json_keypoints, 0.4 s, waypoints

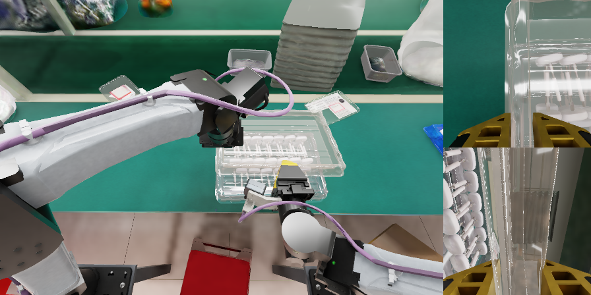R 243 -150 135, 99 0 -14, 14 2 99, 24. L 333 -1 126, 38 -2 -92, -2 -100 2, 12. Camera 59 -6 560, 49 1 -87, 1 -100 0
{"right": {"points": [124.1, -149.0, 151.0, 240.0, -150.0, 112.9, 245.9, -149.2, 156.4]}, "left": {"points": [286.8, 1.4, 236.6, 332.3, -17.1, 126.0, 332.8, 15.1, 125.5]}}

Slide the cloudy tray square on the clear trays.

{"right": {"points": [124.3, -148.7, 152.8, 238.7, -149.9, 102.6, 247.8, -149.1, 171.2]}, "left": {"points": [287.0, 1.9, 236.7, 332.5, -9.5, 125.8, 332.8, 10.5, 125.7]}}
